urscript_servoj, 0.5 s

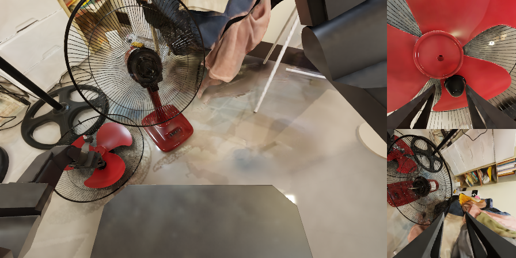R joints -80 4 36 -74 -32 68 62, 653 82 704, 50 65 -57, 61 21 77, 40. L joints 10 -35 -2 43 34 -27 -57, 424 484 64, 6 -13 -99, 0 -99 13, 59. Torso joints 326. Base. Camera 219 23 756, 50 0 -87, 0 -100 0
servoj([-1.3951, 0.0721, 0.6359, -1.2913, -0.5619, 1.1863, 1.0801]) # right
rq_move(152) # right
servoj([0.1690, -0.6073, -0.0392, 0.7527, 0.5857, -0.4705, -0.9988]) # left
rq_move(104) # left
set_torso([0.326])
set_base([0.000, 0.000, 0.0000])

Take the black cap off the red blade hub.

rq_move(153) # right
servoj([0.1790, -0.5925, -0.0506, 0.7217, 0.5764, -0.4766, -0.9777]) # left
rq_move(255) # left
set_base([0.000, 0.000, 0.0003])
